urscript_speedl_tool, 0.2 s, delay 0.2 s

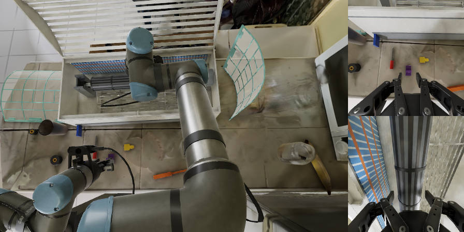R -201 767 315, -27 96 -1, 4 0 -100, 87. L -307 760 -13, 0 97 25, 100 -2 7, 45. Camera 852, -5 98 21, 100 5 0

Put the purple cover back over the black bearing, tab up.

speedl(in_tool([0.000, 0.000, 0.000, 0.00, 0.00, 0.00]), a=5) # right
rq_move(0) # right
speedl(in_tool([-0.003, 0.000, 0.000, -0.01, -0.02, 0.00]), a=5) # left
rq_move(124) # left
